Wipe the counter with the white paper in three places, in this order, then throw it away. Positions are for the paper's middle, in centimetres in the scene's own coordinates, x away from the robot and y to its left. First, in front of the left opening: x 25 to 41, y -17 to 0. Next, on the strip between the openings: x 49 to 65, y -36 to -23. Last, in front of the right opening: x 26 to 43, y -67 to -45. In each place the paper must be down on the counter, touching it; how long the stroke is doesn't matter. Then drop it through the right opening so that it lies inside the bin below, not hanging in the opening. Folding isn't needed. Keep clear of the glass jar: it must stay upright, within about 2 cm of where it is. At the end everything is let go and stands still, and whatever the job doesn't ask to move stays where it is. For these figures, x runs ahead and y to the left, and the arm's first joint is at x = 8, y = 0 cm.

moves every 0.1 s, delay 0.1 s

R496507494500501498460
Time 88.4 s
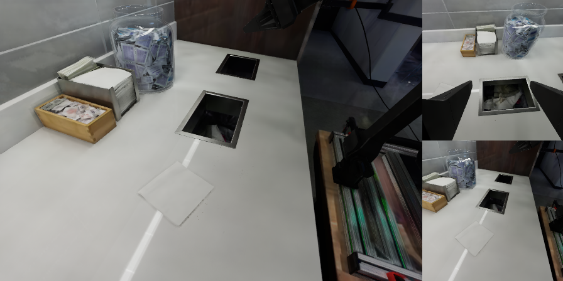C541 R517527376426562527535502594086

R493513488501502496460
R486526476499505494468
R479536469497507492489
R474545461496508490508
R473548457495509490500
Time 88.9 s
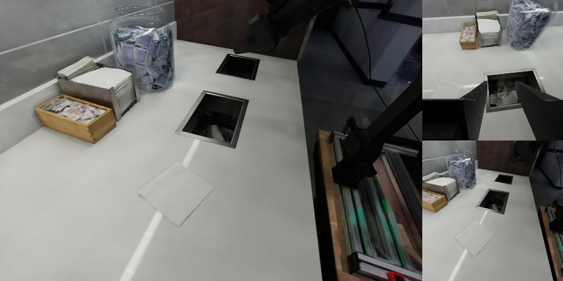C541 R511539365435570530541499591040

R473550456495509490500
R473551457495509490500
R475550460495508491500
R477550462494507492500
R479550468495507494500
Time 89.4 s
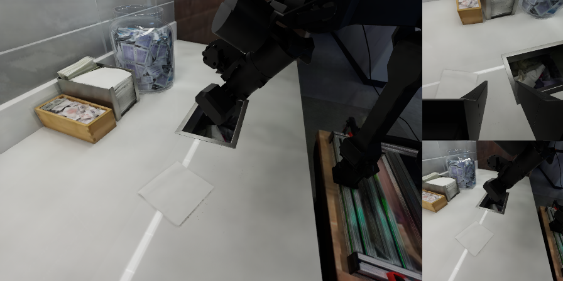C541 R498565344453582532554498584040

R481549471496506495500
R484548476497504496500
R487547479498502497500
R491537486
R495528491
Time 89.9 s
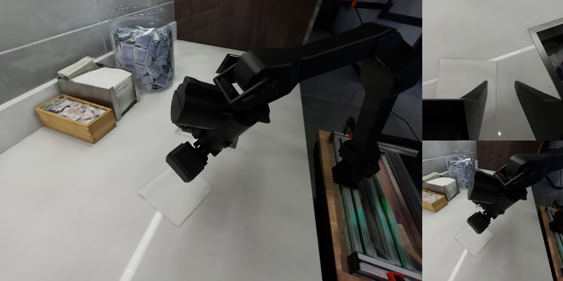C541 R490589332462587531560498580040

R497513496
R499505499
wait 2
R500501499
R501502498
R502503498
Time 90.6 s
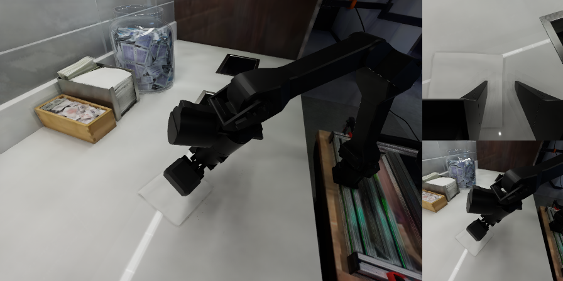C541 R489595330462587530560498580040

R502503498
R501503498
R501504499
R501503499
R501504500
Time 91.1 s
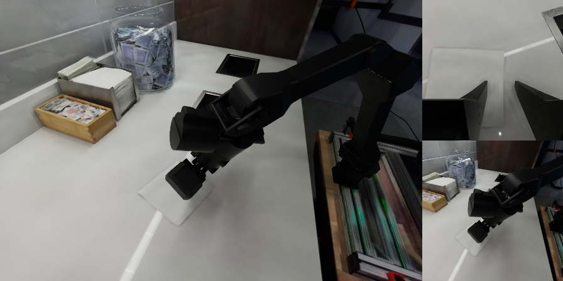C541 R490597329462587530560498580040

R500504500
R500504500
R499503500
R500503501
R500504500
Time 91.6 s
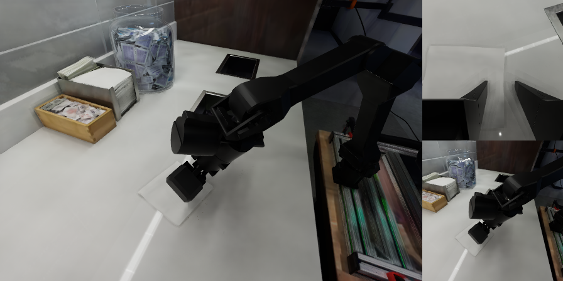C541 R490598329462587530560498580040

R500505500
R500500500
R500500500
hold
hold
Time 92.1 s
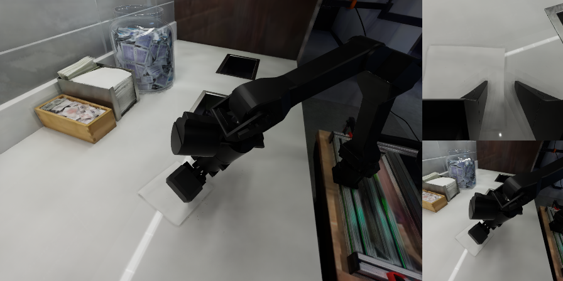C541 R490598329462587531560498580039

hold
R500501500500500500461
R500501500500500500461
R501501501500500500476
R501501500500500500493
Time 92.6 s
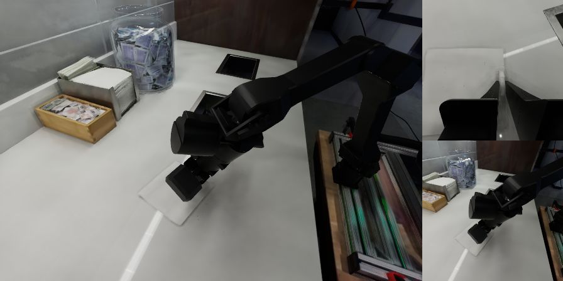C541 R490598330461587531560498580007

R501501500500500500494
R500501500500500500494
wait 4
R510501502
R519501505500499499494
R535502509500497498494
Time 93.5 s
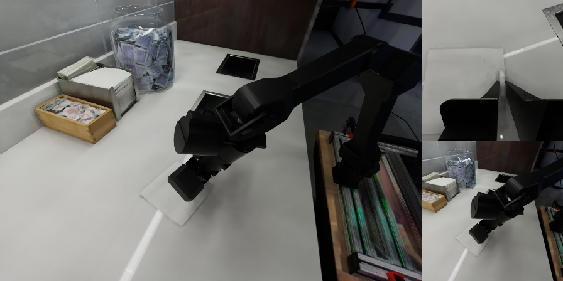C541 R492598330460586531560499580007

R544502512499496498494
R550503515499496499494
R550502516500496499494
R549502518500496499494
R548502521499497499494
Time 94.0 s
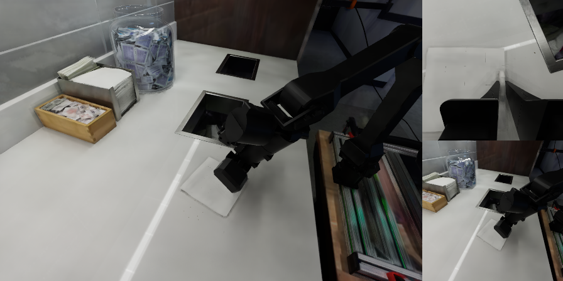C541 R514598336460587527555499584007

R546502527499497499494
R545502531500497499494
R541502535
R537501538500498499494
R532501542
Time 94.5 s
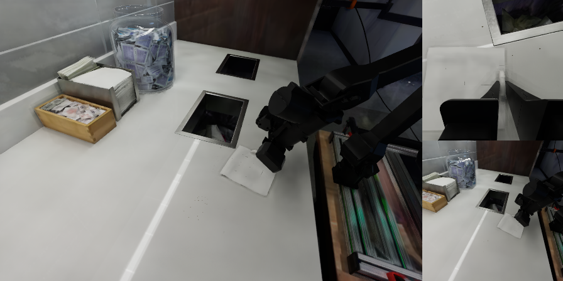C541 R536598350459588524551500586007

R529500545
R525500548
R523501549500499500494
R520500551
R518500551
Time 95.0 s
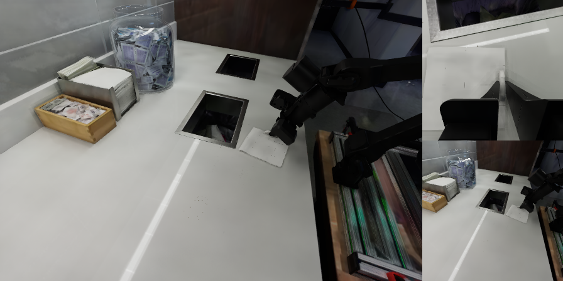C541 R549599371460589522549501587007

R516499551
R517499552
R517498553
R517499552
R517499552
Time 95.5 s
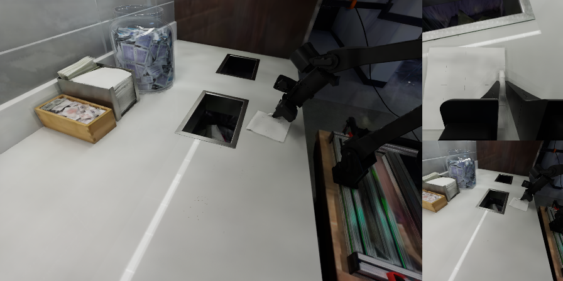C541 R558599399459589521548502587007

R517499552
R517499553
R518498553
R518498552
R517499552
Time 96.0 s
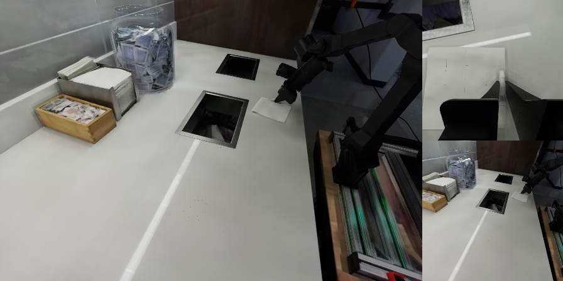C541 R566599424459589521549502587007

R510498550
R503498548
R489497542502500500494
R478498535502500501494
R464498527502500502494
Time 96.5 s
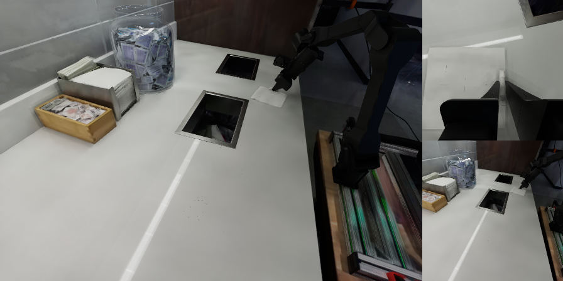C541 R567599447459589522549501587007

R454498523502500503494
R449498519
R449498518502500502494
R449497518502501502494
R449497518502500503494
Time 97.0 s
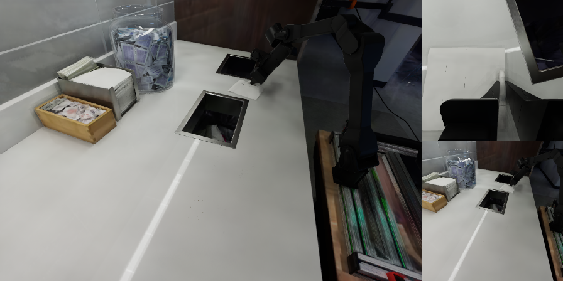C541 R545599458456587524549500587007

R450498518502500503494
R452497518
R462498514501500501494
R472497510
R487499505
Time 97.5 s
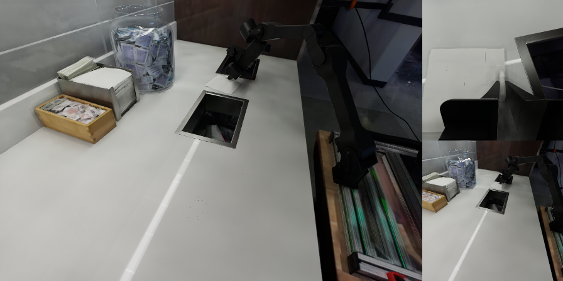C541 R522598465453585525549501587007

R495498502
hold
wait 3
R509500498
R518501495500501500494
R533503489500502500494
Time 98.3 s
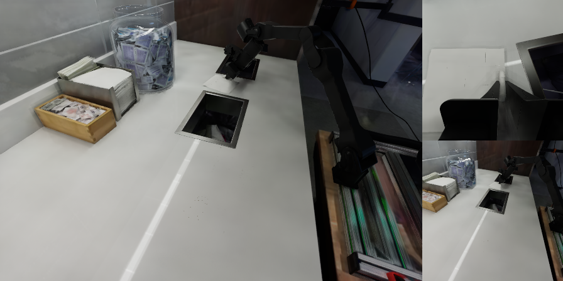C541 R522598465453585526549501587007

R543502486500503499494
R549503484499503498494
R551503484499503498494
R550502483499503499494
R551503483499503499494
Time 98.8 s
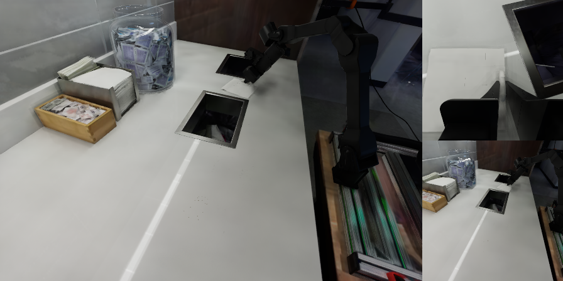C541 R543598458455585527553501585007

R551503483499503498494
R550503483499503498494
R549502490499505499494
R547501497500507500494
R543500512501510500494
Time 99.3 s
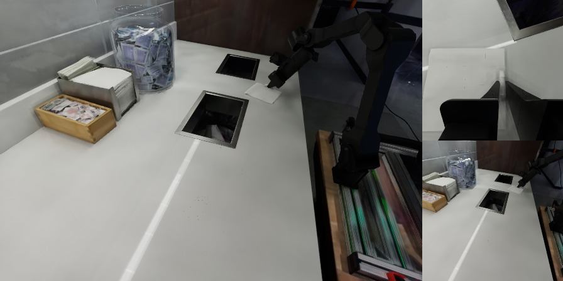C541 R567598451458586529558501581007

R538500522501512501494
R532499536502515502494
R528500543502518502494
R525497547503519502494
R526498547503519502494
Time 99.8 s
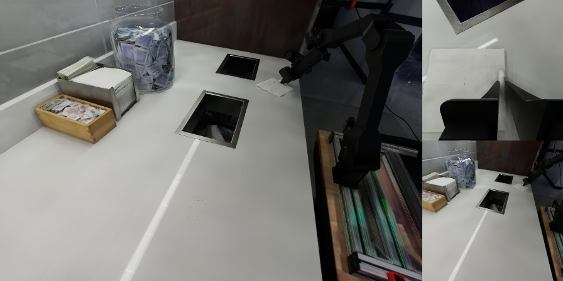C541 R584598466464584541577501564007

R526498548503518501494
R525498547503517501494
R524497546503517501494
R524498544503517501494
R518497535503514501494
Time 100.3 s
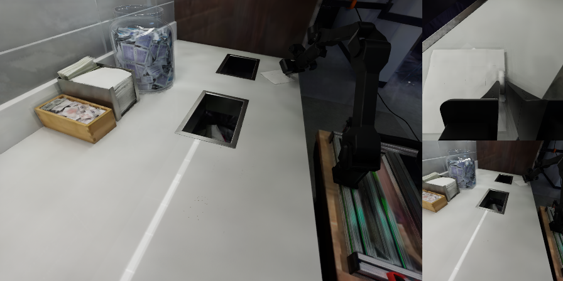C541 R597598489477581554592501538007

R514498525502510501494
R507499513501505500494
R503500504
hold
hold
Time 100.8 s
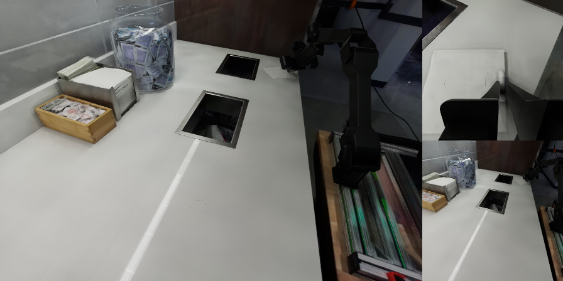C541 R602598498484580558596501526007

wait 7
R495491500502500501494
R490483500504499502494
R481467501508499503494
R473456501510499503494
R468448501511498503494
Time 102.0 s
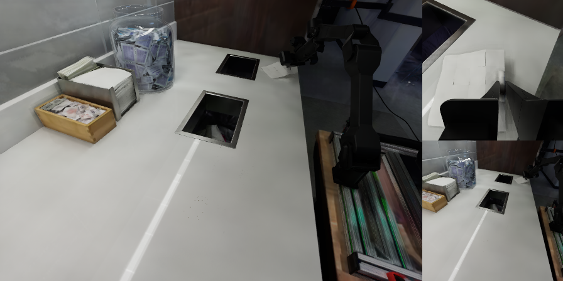C541 R597590498482575563596500527007

R467445501512498504494
R461450501512498504494
R458454500511499504494
R450466500509498503494
R446474500508498502494
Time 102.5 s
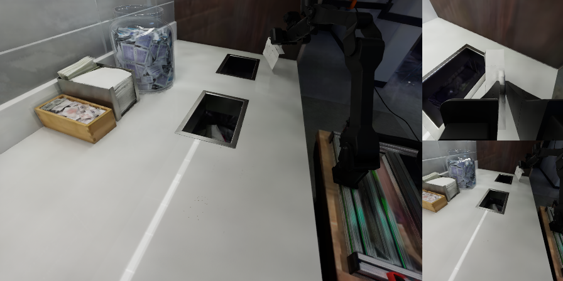C541 R577566499475561576595500531007

R443487500506498502494
R443495500505498502494
R453507500502498501494
R465514501
R478524500497500499494
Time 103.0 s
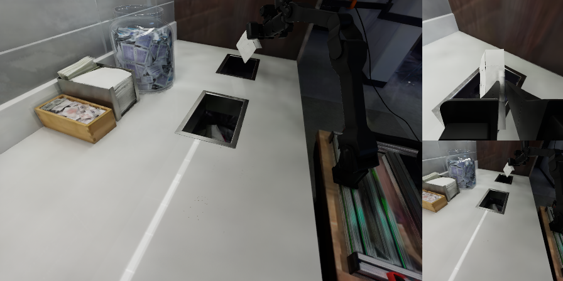C541 R551564499472554579594499534007

R485532500495500498494
R494538500494500498494
R498541499494500498494
R500533500495500499494
R501527500496500499494
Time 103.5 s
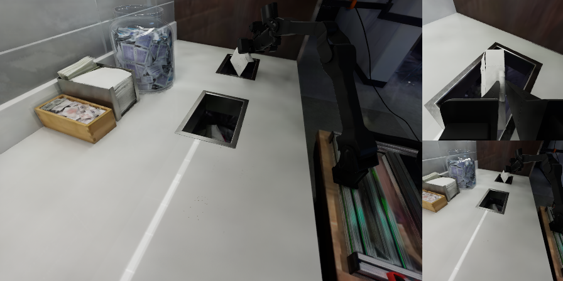C541 R546581499474561574594499534007

R500513500
R500504500
hold
R499498500
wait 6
R501499500500500500540
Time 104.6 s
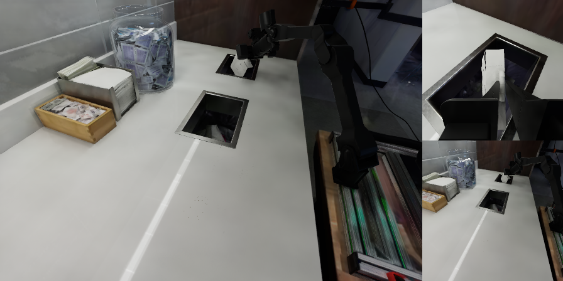C541 R547586499474564573594499534007

R500497500500500500540
R501493496499500500540
R502487493500500500534
R504477487500500500516
R507469482500500500508
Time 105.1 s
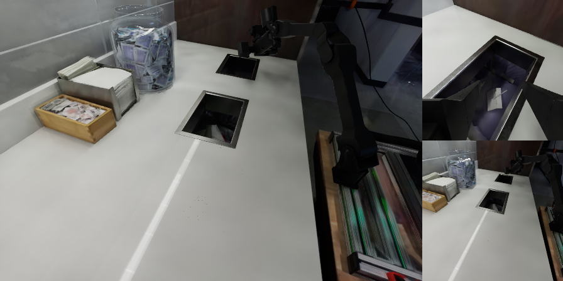C541 R547582497474564573594499534066

R507467479
R508468479
R506474484
R504482489
R502492495
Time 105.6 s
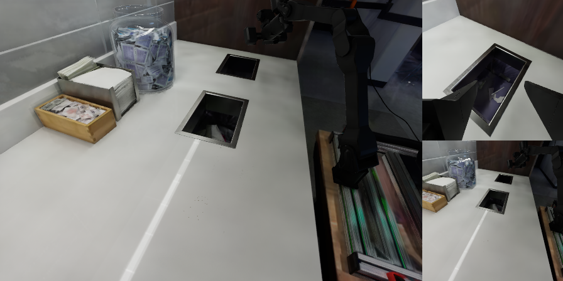C541 R550566488474563573594499534069

R501498498
hold
hold
hold
hold
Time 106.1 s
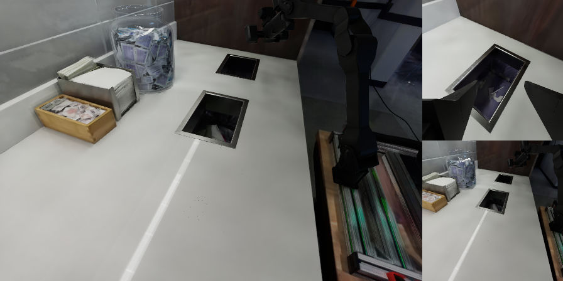C541 R551565488474563573594499534069

hold
hold
hold
hold
hold
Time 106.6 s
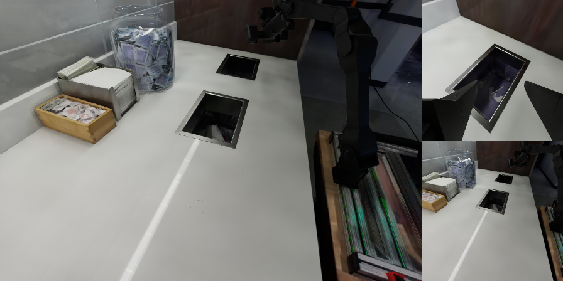C541 R551565488474564573594499534069

hold
hold
hold
hold
hold
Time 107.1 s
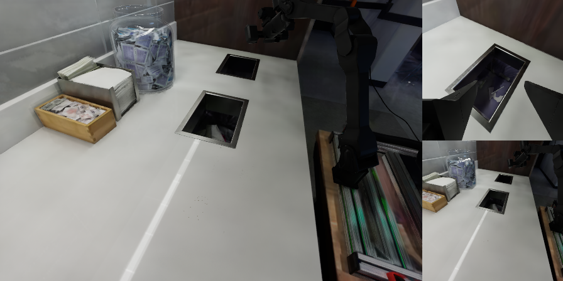C541 R551565488474564573594499534069

done
